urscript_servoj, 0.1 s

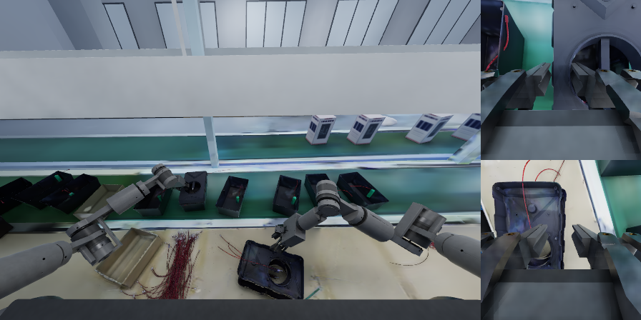R joints 131 -68 -128 -107 52 94 -2, 405 -141 173, 11 33 -94, 95 -30 0, 39. L joints 50 79 -61 -66 -14 73 -48, 757 385 130, 44 4 -89, 10 -99 1, 31. Torso joints 147. Base. Camera 105 1 901, 77 1 -64, 0 -100 -1
servoj([2.2846, -1.1944, -2.2325, -1.8652, 0.8990, 1.6378, -0.0299]) # right
rq_move(119) # right
servoj([0.8800, 1.3701, -1.0671, -1.1449, -0.2448, 1.2802, -0.8330]) # left
rq_move(149) # left
set_torso([0.147])
set_base([0.000, 0.000, 0.0000])

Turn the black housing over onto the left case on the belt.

rq_move(118) # right
servoj([0.8797, 1.3714, -1.0664, -1.1389, -0.2438, 1.2741, -0.8329]) # left
rq_move(255) # left
set_base([0.000, 0.000, 0.0004])
